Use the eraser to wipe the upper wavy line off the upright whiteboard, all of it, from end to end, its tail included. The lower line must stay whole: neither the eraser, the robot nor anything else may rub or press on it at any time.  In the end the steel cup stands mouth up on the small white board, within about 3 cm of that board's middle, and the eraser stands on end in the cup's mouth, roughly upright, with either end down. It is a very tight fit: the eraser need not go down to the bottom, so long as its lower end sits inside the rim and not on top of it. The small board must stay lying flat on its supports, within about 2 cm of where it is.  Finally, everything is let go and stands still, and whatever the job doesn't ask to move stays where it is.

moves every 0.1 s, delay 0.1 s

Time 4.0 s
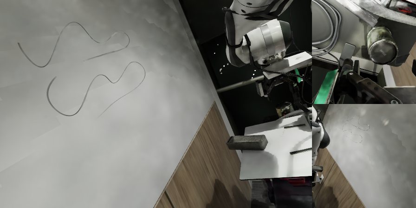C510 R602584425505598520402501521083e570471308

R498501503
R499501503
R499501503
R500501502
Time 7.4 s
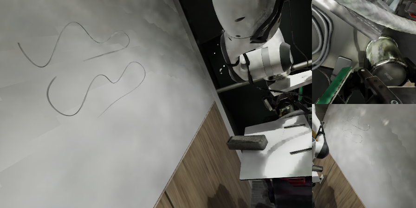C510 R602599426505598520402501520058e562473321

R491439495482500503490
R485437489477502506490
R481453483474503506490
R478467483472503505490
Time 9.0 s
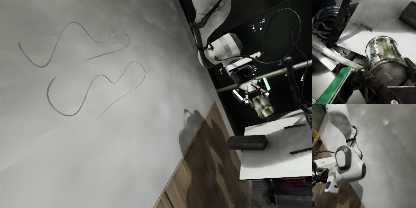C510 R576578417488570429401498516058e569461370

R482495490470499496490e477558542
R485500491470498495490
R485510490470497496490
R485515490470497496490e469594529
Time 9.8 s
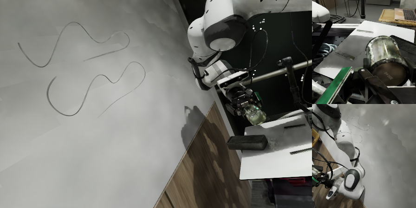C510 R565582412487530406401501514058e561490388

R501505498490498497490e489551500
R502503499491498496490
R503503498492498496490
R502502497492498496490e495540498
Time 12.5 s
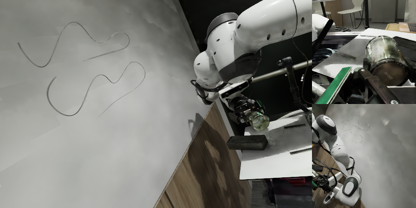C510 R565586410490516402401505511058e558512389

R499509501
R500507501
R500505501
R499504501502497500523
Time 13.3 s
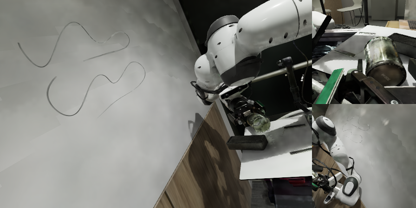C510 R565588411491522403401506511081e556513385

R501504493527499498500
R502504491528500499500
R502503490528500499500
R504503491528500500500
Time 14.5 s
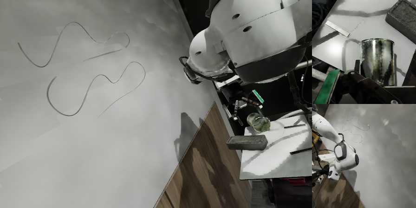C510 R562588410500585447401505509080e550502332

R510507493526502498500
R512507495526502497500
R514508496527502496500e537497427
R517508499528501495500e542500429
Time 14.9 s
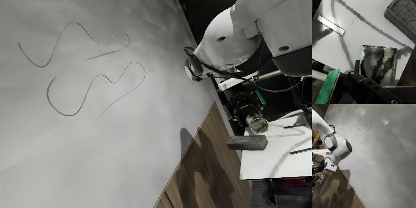C510 R560588408500595470401503510080e557502312

R518508500528501495500
R518508499527501495500
R519510500527501495500e556508439
R521510503529501494500e559510444
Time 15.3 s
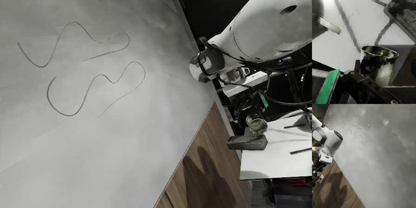C510 R559588407501600495401502510080e570502293

R522509504529501493500
R521508503521501494500
R521505505513501495500e527506480
R521503510508502496500e510503493
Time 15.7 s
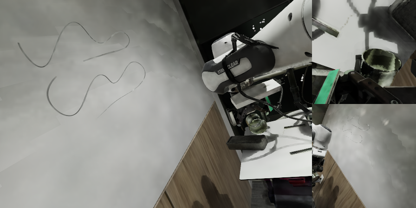C510 R560590404504599516400503510080e584504281

R520503514505502497500
R519505513504502497500
R517505510503502497500
R514505507502501497500
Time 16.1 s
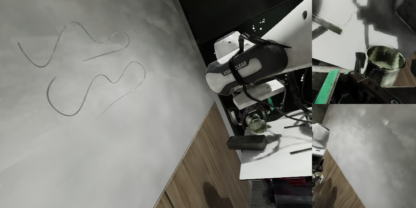C510 R562589406505598519401503511080e586505279

R509504503
R504502500
hold
hold
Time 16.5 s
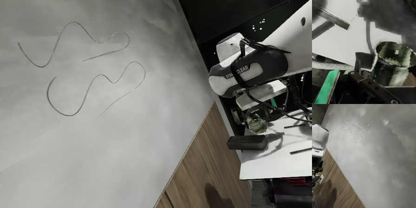C510 R565591408508598520401505513080e585505279

R499500498
R499500498
R499500498
R499500498
R499500498
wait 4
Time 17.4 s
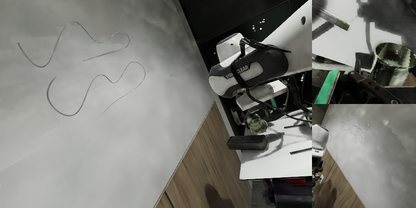C510 R565591408507598520401505512080e585505279

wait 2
R501499500500503500500
R501500500500507500500
R501500500501510500500e496487504
R501500500501513499500e495485505
R502501500500514499500
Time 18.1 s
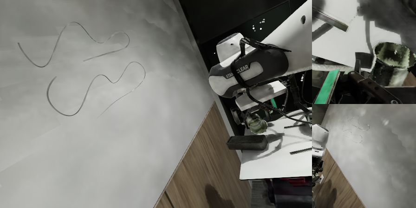C510 R565591408507598520401504516080e585504279

R501502499499514498500
R500501500499511498460
R499500502500508498460
R499500502500505499460
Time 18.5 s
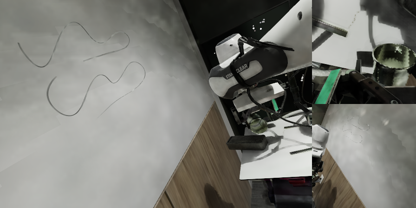C510 R565591407510598519403504525068e585502280

R499500502500504499460
R499500502500504499460
R499500502500504499460
R499500502500503499460
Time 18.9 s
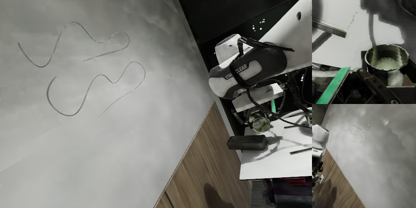C510 R565591407510598520404504527061e585501280

R499500502
hold
hold
hold
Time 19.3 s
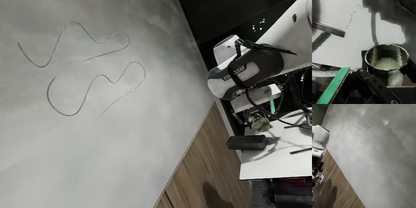C510 R565591408511597519404505529061e584501281

R500489499
R500479499
R499469499e508483498
R498465496e510482497
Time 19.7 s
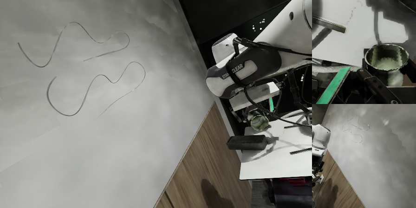C510 R565587410512597521405506529061e584499281

R499468489493499502490
R500473483489499503490
R501481478482499504490
R500488476477498505490
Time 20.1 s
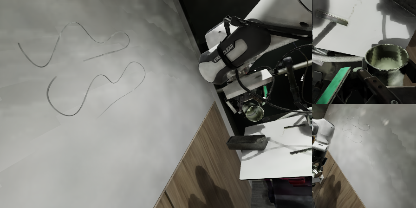C510 R564577407511598514405506530061e583492284

R499492475474497506490
R497493476472497507490
R494493476471497508490
R493493475471496508490
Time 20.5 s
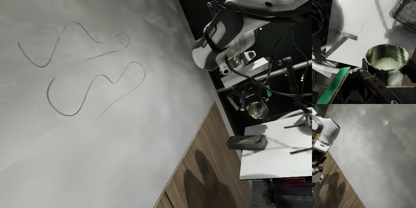C510 R566576401507599490405509528061e578482292

R491492474471496509490
R491492474471496509490
R490491473471496509490
R490492473471496509490
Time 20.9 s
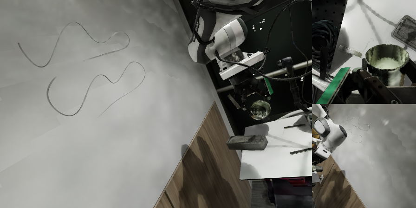C510 R566574396501593464404511525061e572471307

R490494473471496509490
R490496473471496509490
R491496474471496509490
R491496474471496509490e494480566
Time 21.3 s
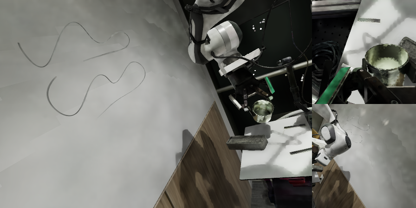C510 R565573390496581441403511522061e568463324

R491495475471496509490e494486566
R490494475471496509490
R490493475471497509490
R491493475471497509490
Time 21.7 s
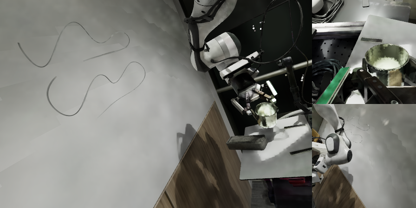C510 R564573385492565424402510518061e566460341

R493493475471497509490
R494494476471497508490
R496503481476497507490
R497510487482497505490
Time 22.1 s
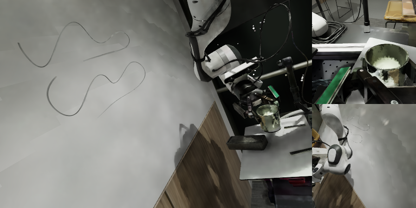C510 R562572378488539409401507515061e564463357

R499516491487497503490
R500517492490497502490
R500516492491497502490
R499515492492498502490e477539501
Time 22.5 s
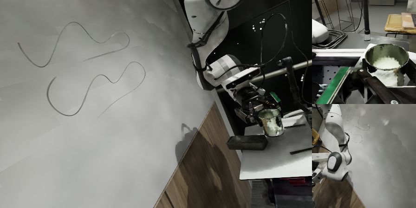C510 R562575378489532406401506514061e562467364

R498514493492499502490e478539500
R498514493493499502490
R497516493493500503490
R496513494494500503490
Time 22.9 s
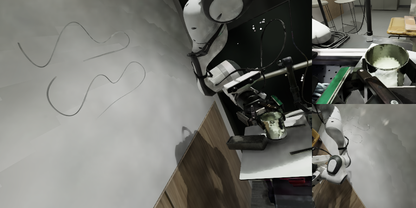C510 R563578377491528404401507511061e559473365

R496509494495501503490e485530497
R495506495495501503490e487525496
R495504495496501502490
R496504495497501502490
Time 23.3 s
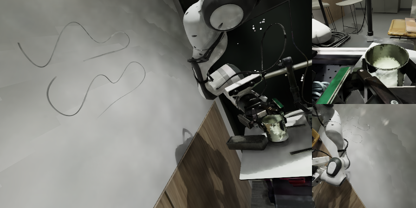C510 R563580377491526404401507511061e557477366

R496503495497501502490
R498504495
R500504496
R501503497
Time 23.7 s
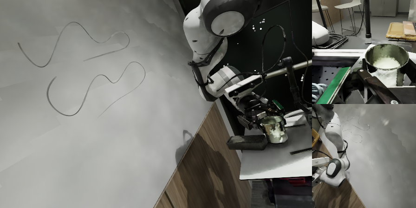C510 R562580376490523403401505512061e556480366

hold
hold
R499498501
R499498501
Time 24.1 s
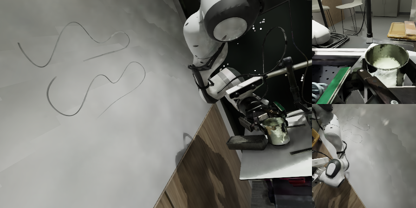C510 R562581376491523403401505511061e554482364

R499498501
R499498500
R499498499
R499498499
R499498499
R499498499
R499498499
R499498499
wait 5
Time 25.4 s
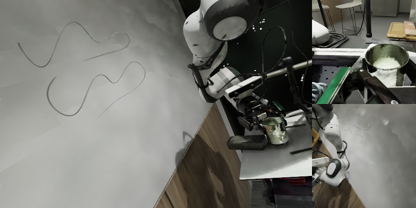C510 R562581376490523403401504511061e555481364

hold
hold
hold
hold
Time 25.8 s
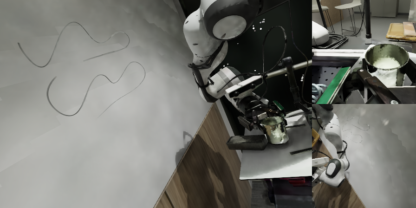C510 R562580376490523403401505512061e555481365

hold
hold
hold
R501504501501500498490
R501506501501500497490
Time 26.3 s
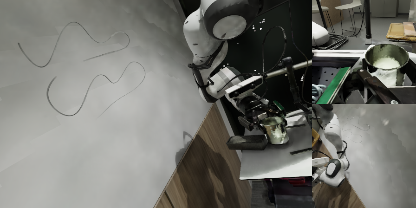C510 R562580376490523403401505512061e555481365

R501508501501500496490
R501509500501499496490e493514494
R500508501500499496490e493516493
R500509501501499496490
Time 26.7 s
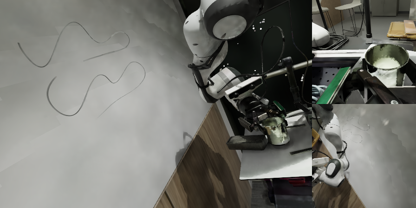C510 R562581375490523403401508512061e555481365

R500509501501499497490
R500509501
R500509501501499498524
R501509502501499498524
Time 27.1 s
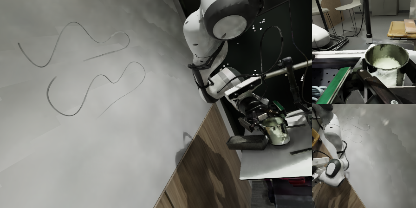C510 R562581375490523403401510512061e555481364

R501509502501499498524e489523490
R501508503501499499517e489523490
R503492506503495500508
R504476509506491502500
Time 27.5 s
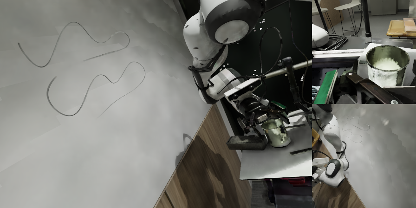C510 R561582375491524403401512512085e553483361

R503463512509488505500
R502454513511485506500
R496462513512482508500
R491472512513480509500
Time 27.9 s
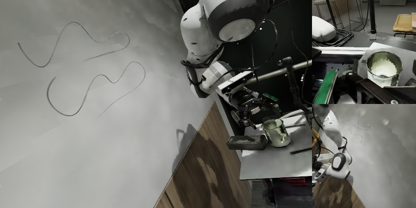C510 R560573380501534406400508502084e554480354

R488486514514479509500
R487496515515478509500
R487501517516478509500
R487503519516478509500
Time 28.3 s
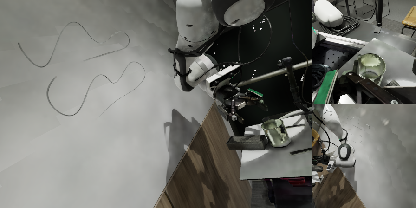C510 R553570383516548414401502483084e556476345

R487503520516478508500
R487502521516478508500
R487502522516478508500
R488502522515479508500
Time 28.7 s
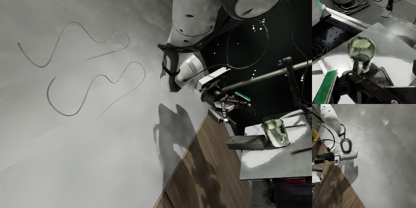C510 R547572387528563427407499464084e557475338

R494501518511484506500
R497503517510484506500
R499505518510485506500
R500506518510485505500
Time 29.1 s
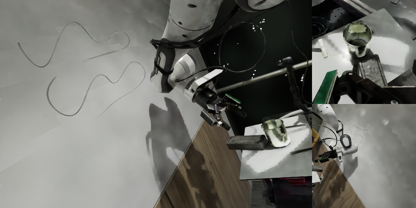C510 R542573389533572439413499450084e558474332

R503507515510486504492
R507508513509487504492
R510510512509488503494
R513511511508488503500
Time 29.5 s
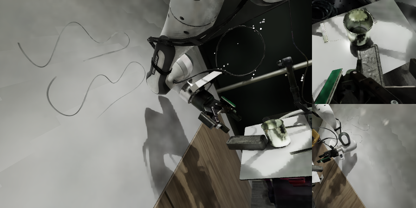C510 R539574391536578449419499441076e560474327

R515511511508489502500
R515508511506492501500
R514505511504494501500
R514503512503496500500
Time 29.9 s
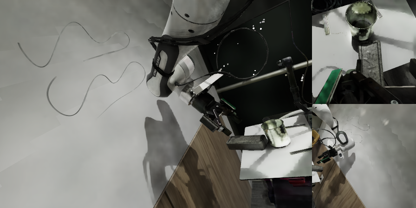C510 R539576390538581455423501437076e561474323

R513502513502497500500e499504498
R513502512502497500500
R512502511502497500500
R510502509
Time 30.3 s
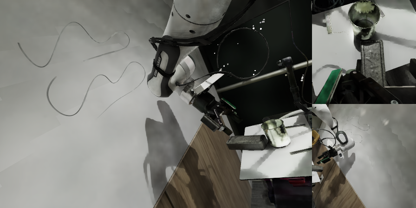C510 R541577392538582456424501436076e561475322

R507502506
R504501503
hold
hold
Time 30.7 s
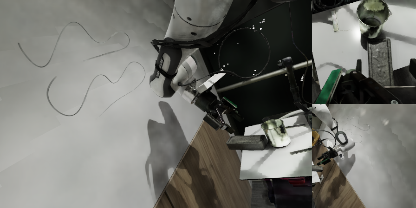C510 R543577394539582458425502434076e560476322

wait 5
R501515499
R502530497499499500500
R501531497
R500536497
R498538499
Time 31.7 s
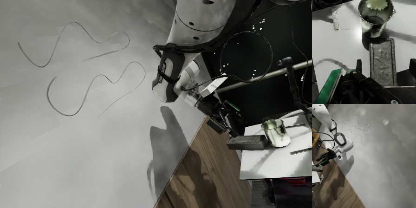C510 R545583393541582459426504433076e559478321

R496534500
R496530500499502502500
R495521499499502503500
R493514499499502503500
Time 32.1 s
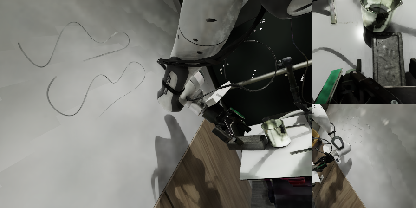C510 R546591393542582460426505433076e558482322

R492509498498501503500
R492507497498501503500
R492507497498501503460
R492507497498502503460
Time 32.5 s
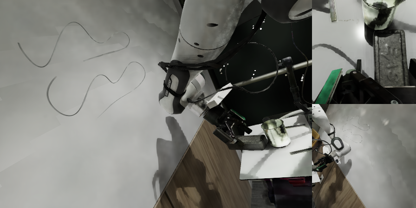C510 R545592393541582460426504433074e557483322

R493506498498501502460
R495503499499501501460
R496501500499500501460
R496500500499500501460
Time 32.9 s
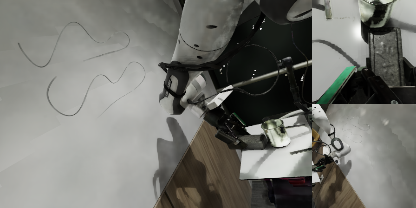C510 R545593393539582459425502433050e557483322

R497500499499500500460
R497500499500500500460
R498500498
R499500498
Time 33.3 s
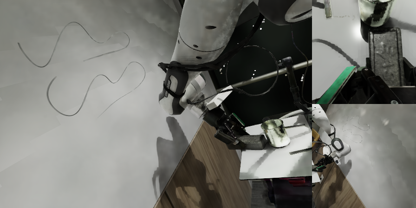C510 R544594393539582459426502433050e557483323

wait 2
R497477500502500502490
R495454502504500505490
R491433502506500508490
R490418498506499509490
R488416489507499511490
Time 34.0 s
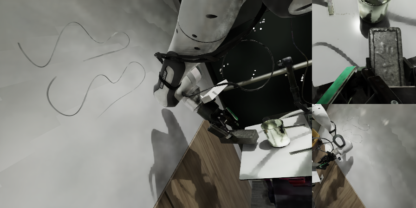C510 R539581396534587465427501432050e561478318

R486419482508499512490
R480427475510499514490
R476434471512499515490
R473440470514498516490
